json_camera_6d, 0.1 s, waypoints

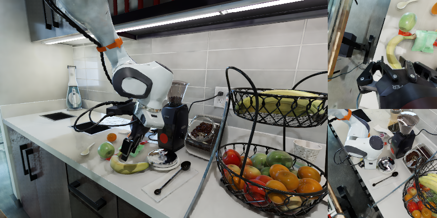R -131 170 599, -38 87 31, 30 -20 93, 58. Camera 381, 3 -98 -22
{"arm": {"position": [-0.131, 0.170, 0.599], "rotation": [-0.875, -0.447, 0.185, 0.300, -0.199, 0.933], "gripper": 0.058}}

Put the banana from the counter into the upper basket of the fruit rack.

{"arm": {"position": [-0.143, 0.190, 0.611], "rotation": [-0.876, -0.446, 0.184, 0.299, -0.201, 0.933], "gripper": 0.059}}
